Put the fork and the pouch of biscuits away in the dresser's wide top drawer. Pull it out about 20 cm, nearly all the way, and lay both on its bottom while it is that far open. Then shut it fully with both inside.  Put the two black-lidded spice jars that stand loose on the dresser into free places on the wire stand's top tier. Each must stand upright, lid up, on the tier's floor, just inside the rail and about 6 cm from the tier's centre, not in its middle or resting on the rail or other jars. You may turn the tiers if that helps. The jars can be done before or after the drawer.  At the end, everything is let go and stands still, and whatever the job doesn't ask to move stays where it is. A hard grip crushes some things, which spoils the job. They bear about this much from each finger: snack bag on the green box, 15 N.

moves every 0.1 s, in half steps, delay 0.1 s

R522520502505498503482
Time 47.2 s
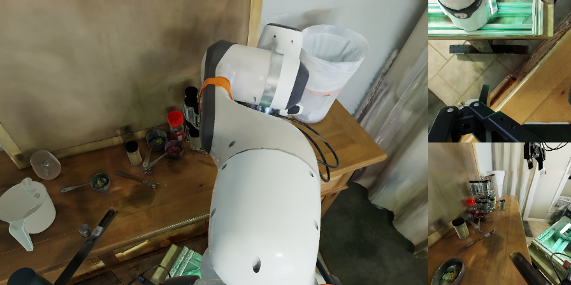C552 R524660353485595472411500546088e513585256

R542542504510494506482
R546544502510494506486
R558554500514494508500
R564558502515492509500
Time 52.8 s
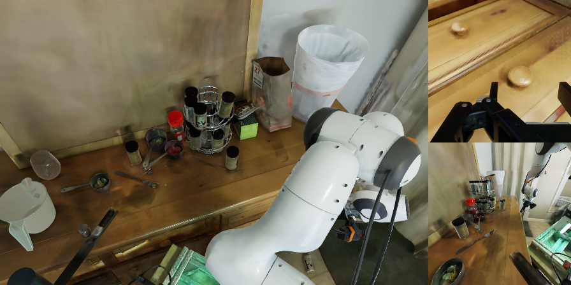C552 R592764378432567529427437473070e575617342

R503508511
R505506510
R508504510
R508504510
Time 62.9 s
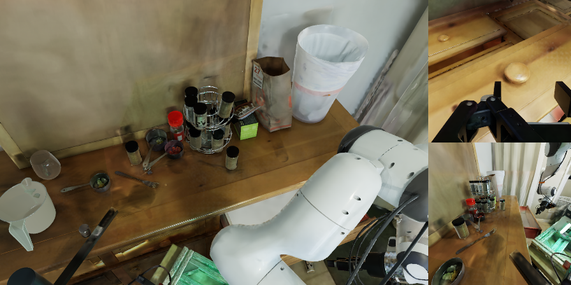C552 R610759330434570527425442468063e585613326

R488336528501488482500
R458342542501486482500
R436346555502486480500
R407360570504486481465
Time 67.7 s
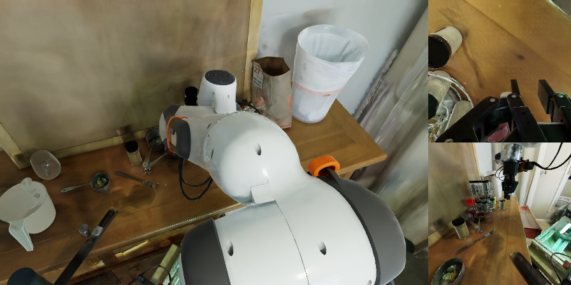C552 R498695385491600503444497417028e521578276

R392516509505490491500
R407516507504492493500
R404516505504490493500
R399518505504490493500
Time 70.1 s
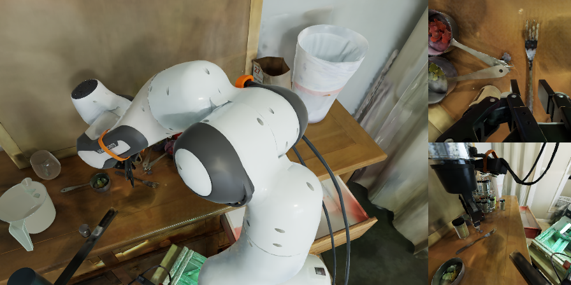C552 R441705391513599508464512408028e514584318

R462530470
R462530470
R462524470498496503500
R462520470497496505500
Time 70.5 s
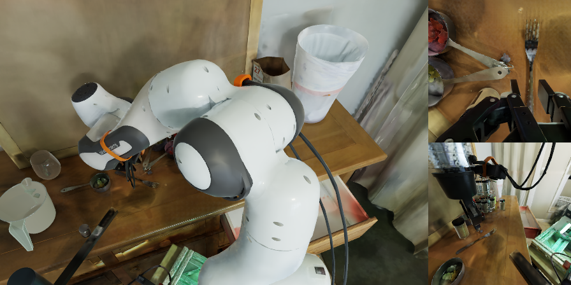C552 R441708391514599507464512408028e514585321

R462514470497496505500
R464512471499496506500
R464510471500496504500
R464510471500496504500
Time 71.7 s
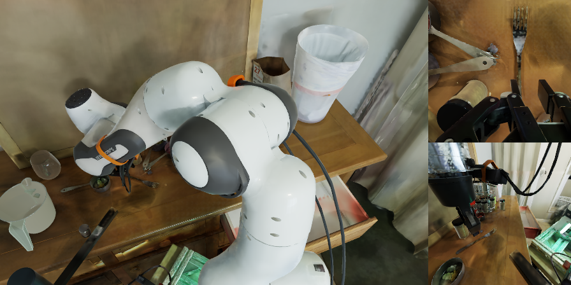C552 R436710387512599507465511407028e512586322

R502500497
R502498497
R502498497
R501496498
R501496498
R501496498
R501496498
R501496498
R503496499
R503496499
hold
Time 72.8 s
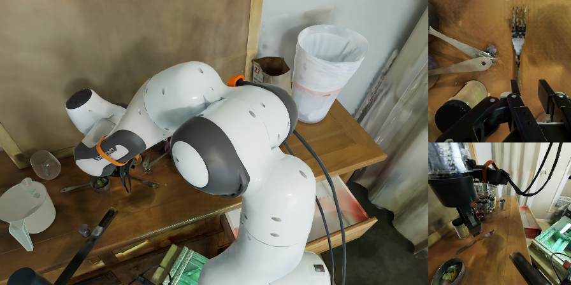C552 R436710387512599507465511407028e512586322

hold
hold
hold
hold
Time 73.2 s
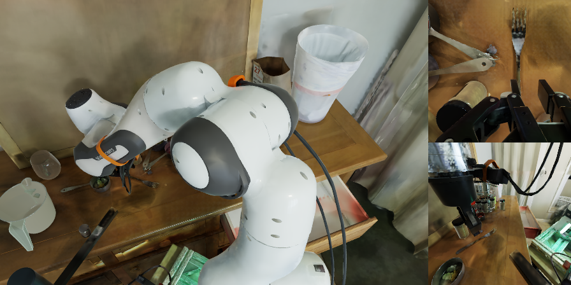C552 R436710387512599507465511407028e513585322

hold
hold
R508520502
R514538504500502500500
R516554508
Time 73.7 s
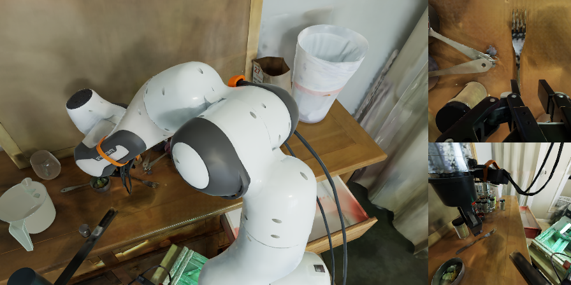C552 R437711387512599507465511407028e513586322

R514560511
R509558512
R500546512
R496540511
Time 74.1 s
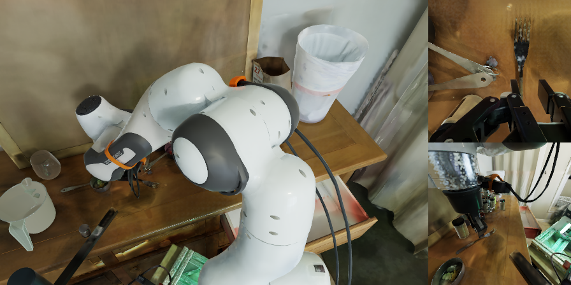C552 R440717387512599506466510407028e513586324

R494536510
R492536509
R492536509
R492536509
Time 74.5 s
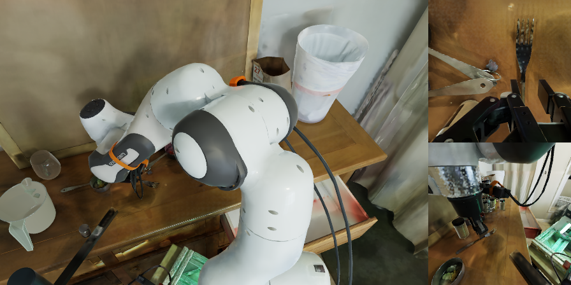C552 R441720387512599506466510407028e513587326

R492536509
R490534508
R491528506
R490522505
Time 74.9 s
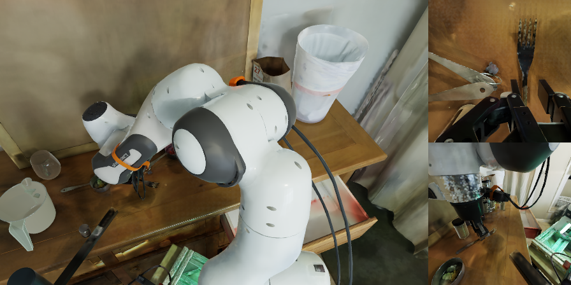C552 R441722388512599506466509407028e513588328

R490518505
R489516507
R490516508
R490516505
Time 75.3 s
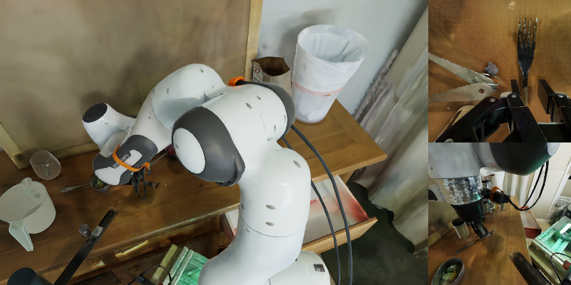C552 R441723388512599506465510407028e512589329

R491512506
R493506508
R495500509
R497496505
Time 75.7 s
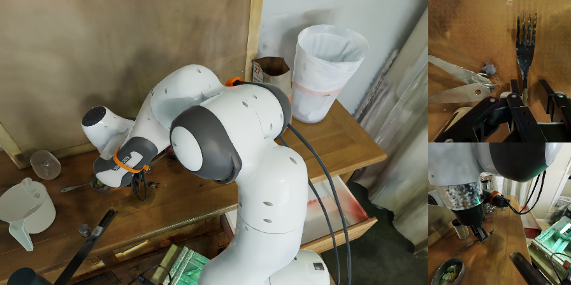C552 R440725388512599507465511407028e512590330

R499496502
hold
R502498497
R504498498
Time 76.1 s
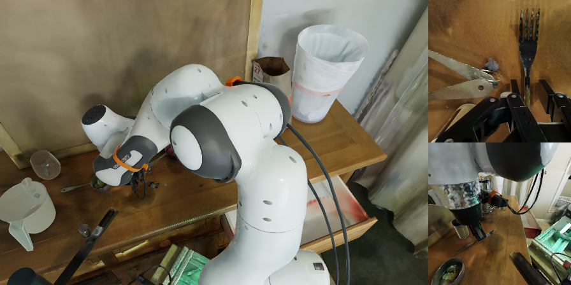C552 R439725389512599507464511407028e512590330

R504498498
R504498498
R504498498
R504498498
R504498498
R504498498
R504498498
R504498498
R504498498
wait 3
R501498498500502500472
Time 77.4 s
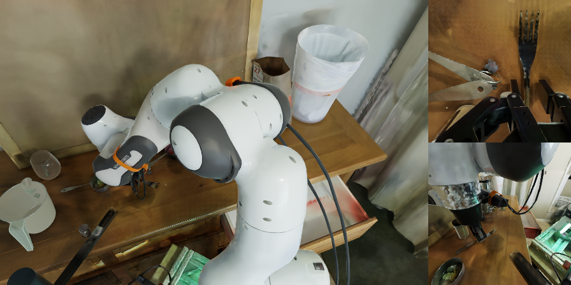C552 R440725388512599507465511407028e512590330

R501498498500502500472
R500498500500502500476
R500498500500502500487
R500498500500502500494
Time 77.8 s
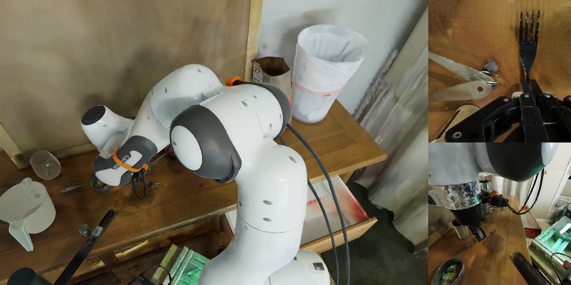C552 R440725388512599507465511407006e512590330

R500498500500502500495
R500498500499502502495
hold
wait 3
R508474484
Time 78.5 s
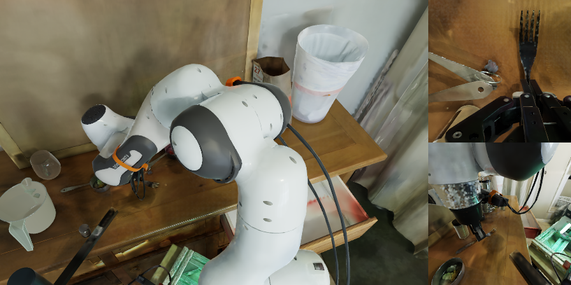C552 R440725388512599507464511407006e512590330

R512448468500502500495
R548424455500512500495
R584410450501520498495
R609420458502522497495
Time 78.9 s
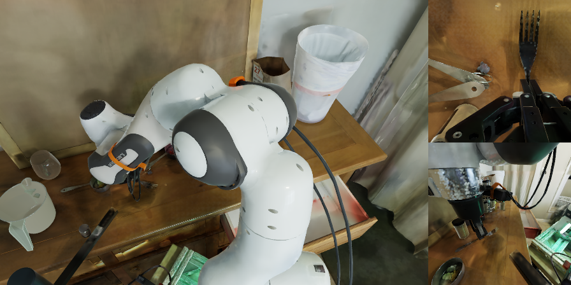C552 R440719384510599503458507410006e513587324

R620436467503522495495
R619450474505522496495
R589468481504516498495
R586472484504516498495
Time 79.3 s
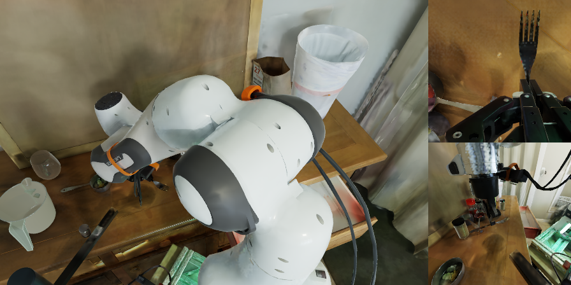C552 R455710379512599501446507416006e516580306

R590472487501518498495
R598470489500520500495
R580474495500516500495
R583474494503516499495
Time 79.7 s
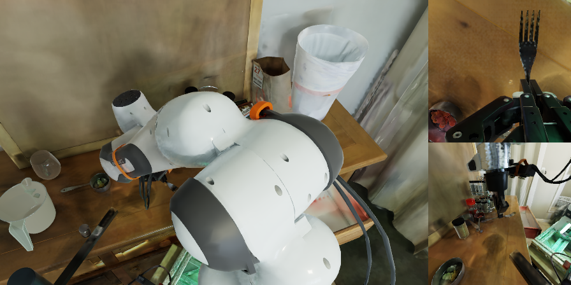C552 R467706377512599499436507423006e516578294

R585474491502518501495
R593474489500522500495
R580476492500516500495
R581476493500518500495
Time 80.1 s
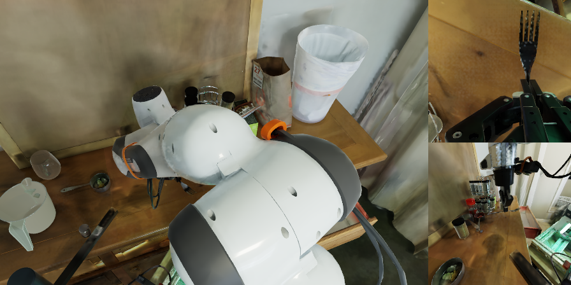C552 R480703376512599497426506433006e517578284

R584476492500520500495
R592476490499524502495
R577480493502518501495
R578480491501520503495
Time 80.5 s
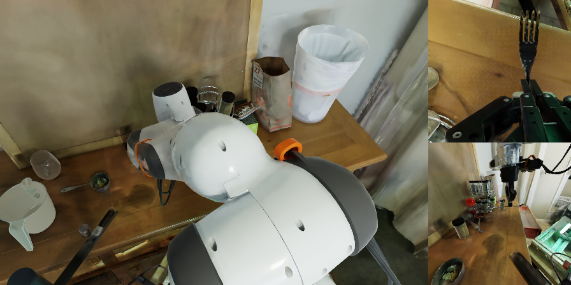C552 R492700374511599494418506443006e518578278

R582480489499522502495
R592480488499526502495
R575482492500520500495
R576484490500520500495
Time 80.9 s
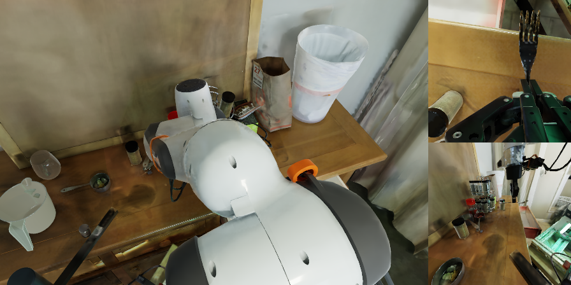C552 R504698373510599492411505455006e518579272

R580484488499522502495
R591482485499528502495
R574486489499522502495
R577486488499524502495
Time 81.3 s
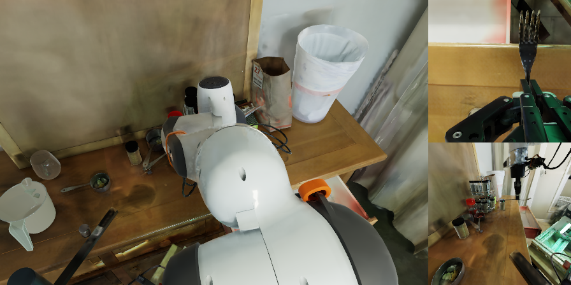C552 R514696371508599490406504465006e518580269

R581486486500524500495
R592486483500528500495
R577488485500522500495
R580490483499524497495
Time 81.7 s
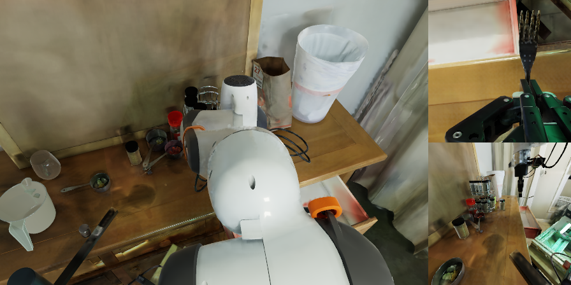C552 R527695369504599489402502481006e516581266

R586490482498524496495
R598490477498528496495
R583492482498524496495
R585494479498524496495
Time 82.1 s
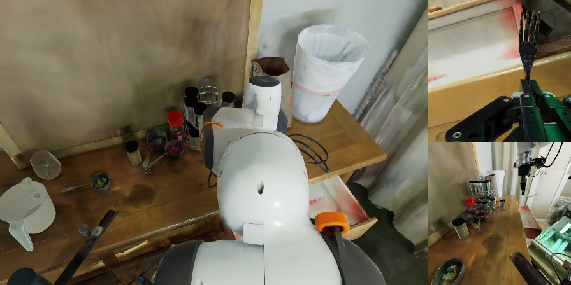C552 R538694366502599487400501494006e515581265

R587496476498526496495
R597498470496530495495
R583498475496524495495
R582506472496524495495
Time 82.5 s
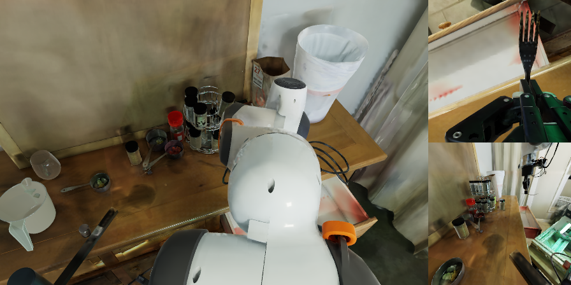C552 R548693363499599487400500507006e514581266

R583514471496526495495
R592522467495528497495
R577520474495522497495
R571540482497522498495
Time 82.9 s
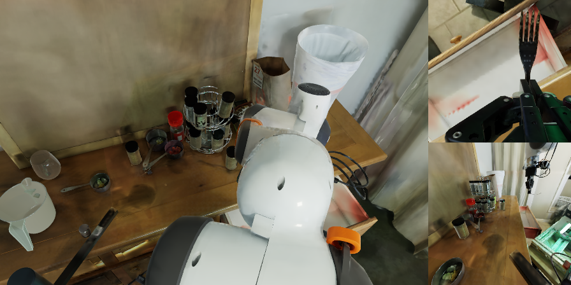C552 R558694358497599485402500520006e514581268

R567560489496524495495
R572580490496528495495
R560570494496522495495
R553578497497522498495
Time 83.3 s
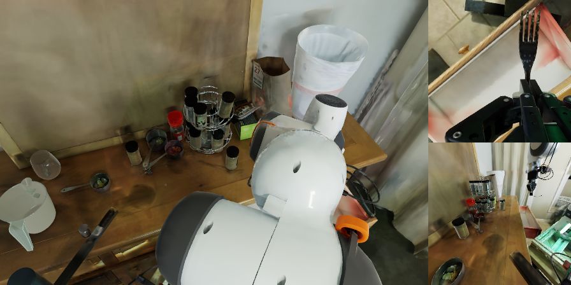C552 R566701355495599485406500533006e515579273

R548586501498522496495
R548596501498526496495
R539582500495520497495
R537588501495520497495
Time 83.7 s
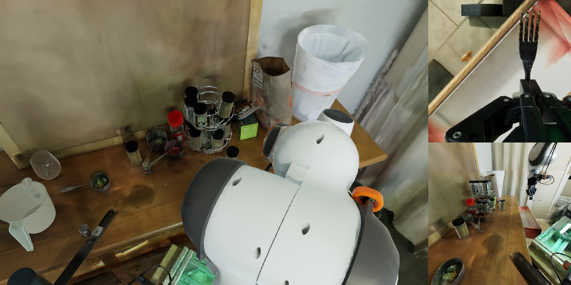C552 R570711354493599485411500545006e521577282

R535592505497520498495
R535602505498522496495
R530588504497518498495
R527592502497518498495
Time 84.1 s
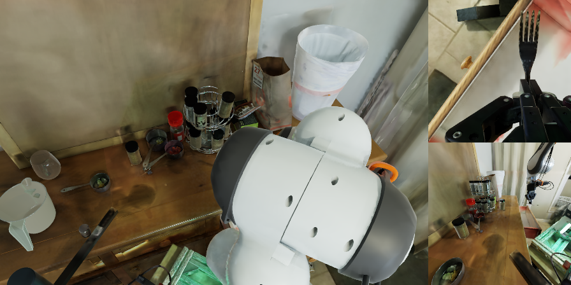C552 R573724353490598485417501556006e530577293

R525598506497518498495
R525606508497520498495
R523588509497516498495
R522594511497512498495
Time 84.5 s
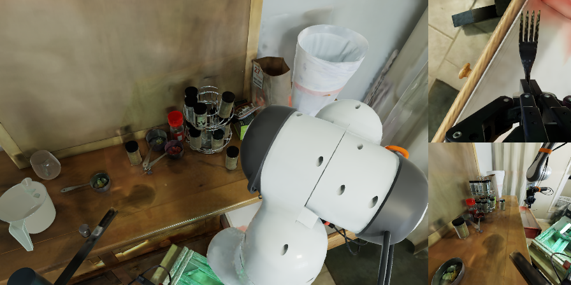C552 R574734353489598485423501564006e539578302

R522598513498508499495
R522608513498508499495
R519594511
R517600510
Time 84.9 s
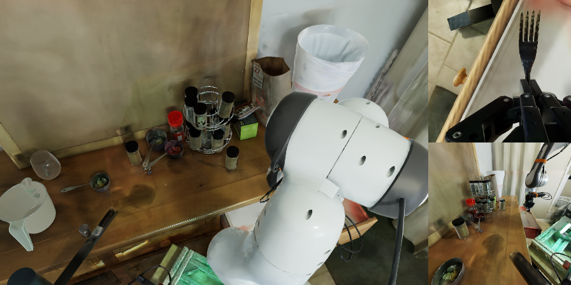C552 R575745353488598485427501568006e548583313

R515604514
R515612514
R512596512
R509602512
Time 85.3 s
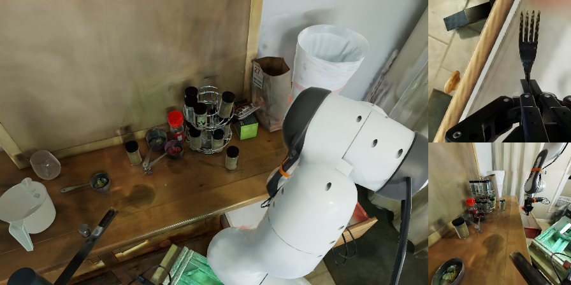C552 R576757354487598485428501570006e557590323

R508604514
R506604513
R505598510
R508590507
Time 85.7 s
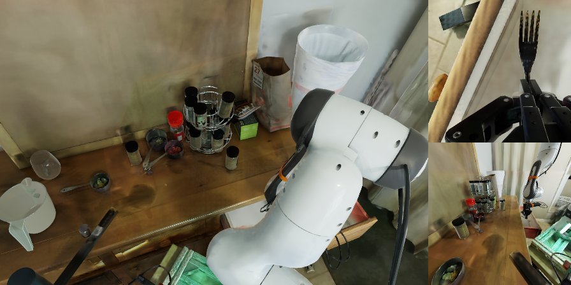C552 R575770355487598485428501570006e564599333

R508578507
R509566505
R509556505
R507548504500496496495
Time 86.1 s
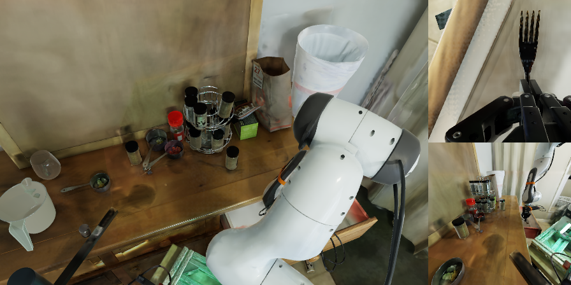C552 R575777356486598484429501570006e568606338

R508544502500496496495
R506542501500496496495
R504540500
R504540500
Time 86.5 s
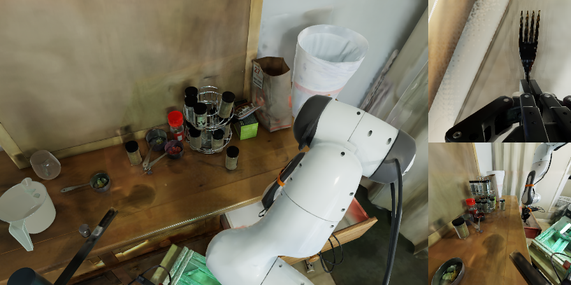C552 R576780356487598484429501570006e569609341

R505534499
R505528499
R505524499
R505520499
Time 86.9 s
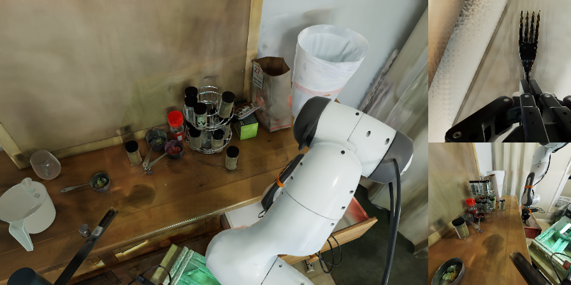C552 R576782356487598484429501570006e569611342

R505520499
R504518498
R501514498
R500508500
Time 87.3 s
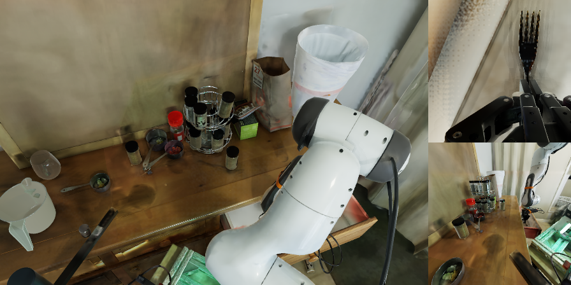C552 R576784356488598484428502569006e569613343

hold
hold
hold
hold
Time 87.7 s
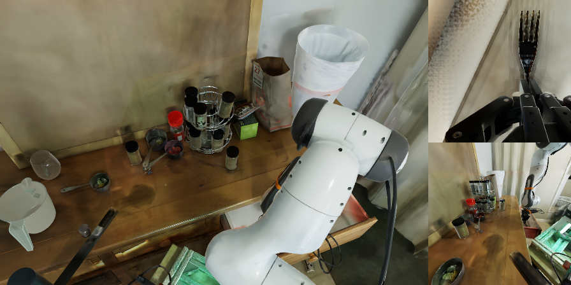C552 R576785356489598484427503569006e569614344

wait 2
R499498497500500500525
R499498497500500500525
R499498497500500500523
R499498497500500500513
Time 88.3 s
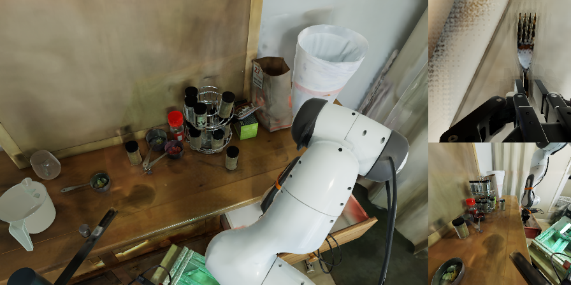C552 R576785356489598484427503569027e569614344

hold
hold
hold
hold
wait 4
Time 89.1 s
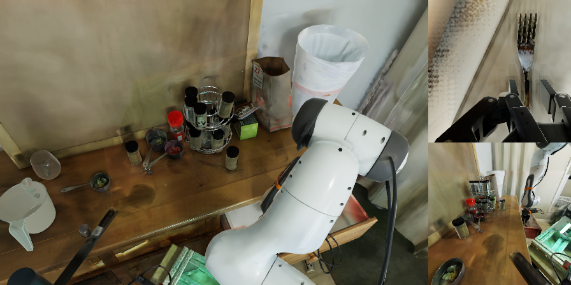C552 R576785356489598484427503569031e569613344

R501464498
R503430495
R505384491
R505348484
R503324479
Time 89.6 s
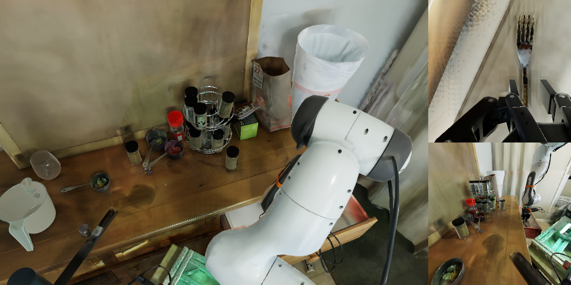C552 R577779356489598485428503569031e567608340

R500358481
R496356479
R493354481501500503500
R492342486501502503500
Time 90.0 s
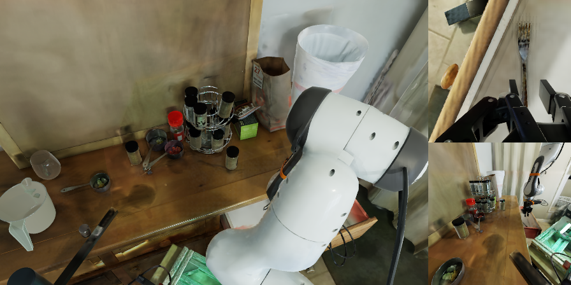C552 R579759355490598485428504570031e558592325

R493330496502506501500
R492322505504508500500
R487326525505508499500
R481332542507508500500
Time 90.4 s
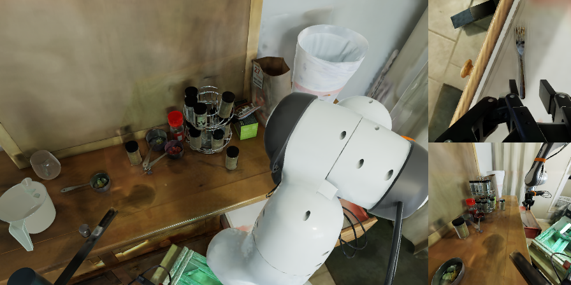C552 R580735357491599486432504573031e543580307

R475368560504508500500
R472400577504508500500
R470428589503508502500
R475458569500506504500
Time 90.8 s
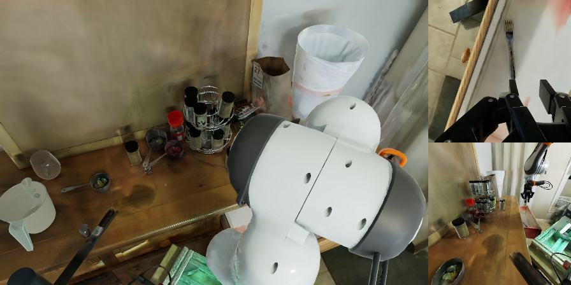C552 R578719364493599489434504575031e533577296

R472466570500508504540
R470468577500508504540
R464466590501510505540
R466474575500508507540
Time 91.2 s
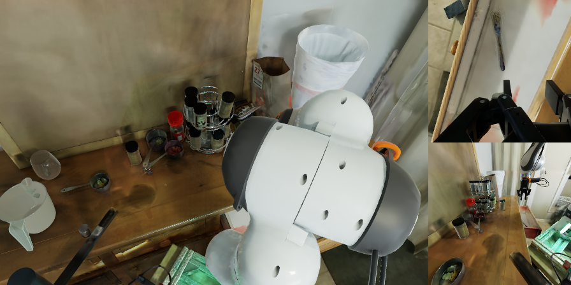C552 R575714373495599491436504577049e532577297

R461474579499508506534
R459472583499508506524
R454468591499508506515
R462474575499508506505
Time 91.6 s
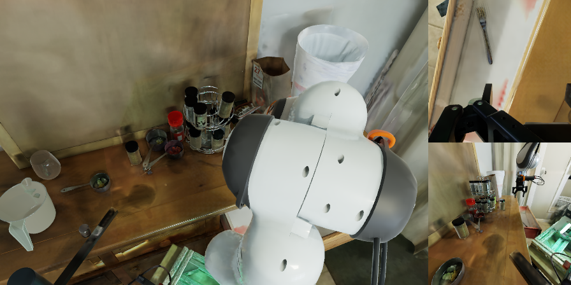C552 R571710383496600492439503579085e532577299

R458474577499508506500
R454472580499508506500
R449468588499508506500
R457474572498506508500
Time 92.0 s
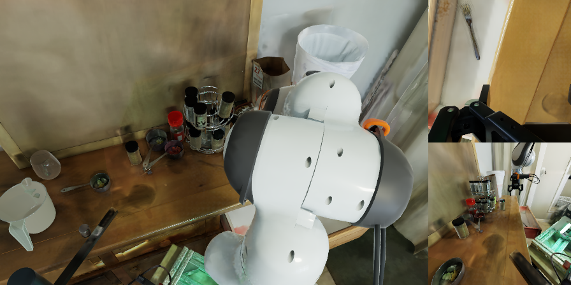C552 R567706393497600494441503581087e533578302

R456474574499506506500
R453472577499508506500
R448468586499508506500
R456474569497506505500
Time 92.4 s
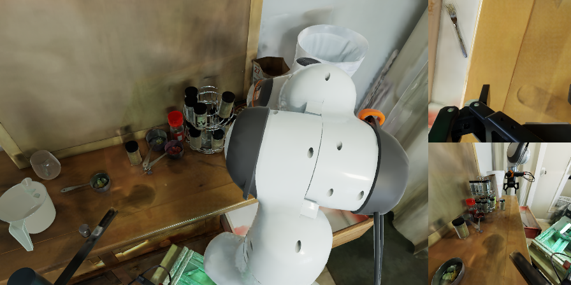C552 R561702403497600496444502583087e534579306

R455474571497506505500
R455474575497506505500
R451470585496506502500
R460476570496504502500
